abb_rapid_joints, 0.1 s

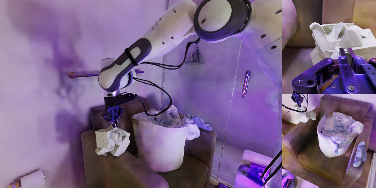R joints 16 35 -6 -94 0 128 13, 674 116 107, -1 -8 -100, 1 100 -8, 10. Camera 116 532 439, 65 -73 -23, -75 -66 1
MoveAbsJ [15.8,34.9,-5.8,-93.7,-0.1,128.0,12.8], vmax, fine, tool0;
g_MoveTo 9.9;

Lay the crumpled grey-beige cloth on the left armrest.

MoveAbsJ [16.9,30.5,-6.0,-104.5,-0.5,135.3,13.9], vmax, fine, tool0;
g_MoveTo 0.0;
